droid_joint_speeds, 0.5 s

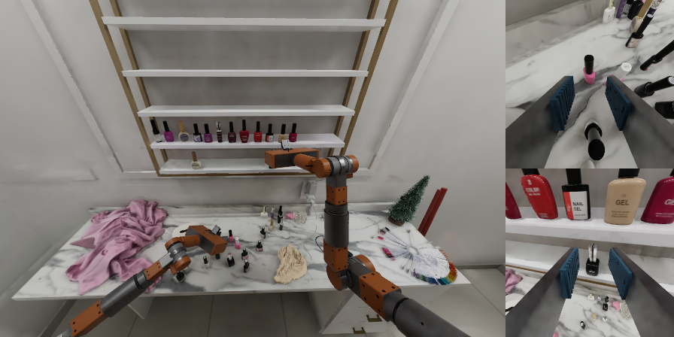R joints 147 -103 -98 -99 -3 86 1, 647 -112 501, 92 20 -34, 21 -98 -1, 34. L joints -102 -78 140 -106 -3 61 -21, 541 142 103, 58 -40 -71, -56 -83 1, 34. Torso joints 327. Base. Camera 56 0 811, 84 -1 -55, -1 -100 0

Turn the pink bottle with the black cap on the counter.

[0.00, 0.00, 0.00, 0.00, 0.00, 0.00, 0.00, 0.61, -0.06, -0.08, 0.00, 0.21, 0.00, -0.10, 0.02, 0.62, 0.000, 0.000, 0.000, 0.000]
